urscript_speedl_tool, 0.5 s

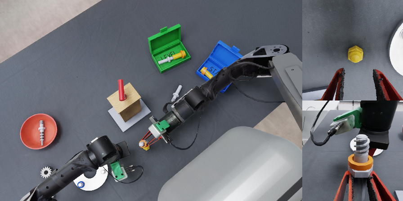R -19 790 77, -76 28 -58, -61 -1 79, 13. L -130 857 42, 0 100 1, -93 0 -37, 38. Camera 919, 0 96 28, 100 0 0

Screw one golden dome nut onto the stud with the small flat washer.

speedl(in_tool([0.000, 0.000, 0.000, 0.00, 0.00, 0.00]), a=5) # right
rq_move(255) # right
speedl(in_tool([0.004, -0.004, 0.043, 0.01, 0.01, -0.02]), a=5) # left
rq_move(161) # left
